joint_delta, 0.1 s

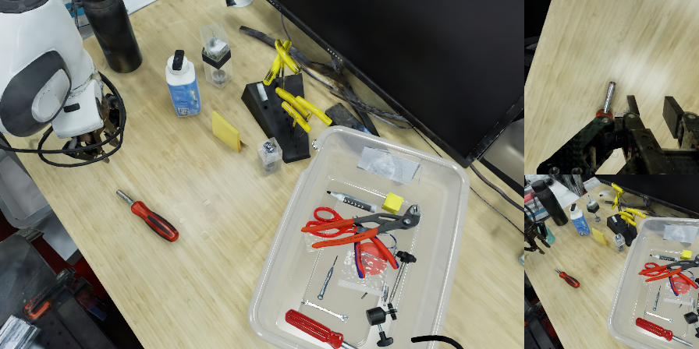R joints 35 1 -8 -145 1 146 97, 404 205 116, -3 -1 -100, 95 31 -3, 30. Camera 309 -282 813, 33 32 -89, 69 -72 0

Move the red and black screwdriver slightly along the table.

R478477480446492547516501
